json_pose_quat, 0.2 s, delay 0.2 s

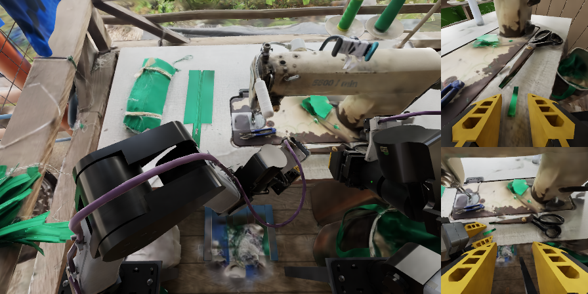R 227 -229 129, 69 -3 -72, -4 -100 0, 49. L 269 -137 15, 49 -74 -46, -84 -55 0, 35. Camera 28 53 566, 47 -1 -88, -1 -100 0
{"right": {"position": [0.227, -0.229, 0.129], "rotation": [0.010, 0.927, -0.020, 0.374], "gripper": 0.049}, "left": {"position": [0.269, -0.137, 0.015], "rotation": [0.248, 0.752, -0.404, 0.458], "gripper": 0.035}}

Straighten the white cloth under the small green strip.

{"right": {"rotation": [0.010, 0.927, -0.020, 0.375], "gripper": 0.050}, "left": {"position": [0.270, -0.133, 0.000], "rotation": [0.248, 0.752, -0.402, 0.459], "gripper": 0.034}}
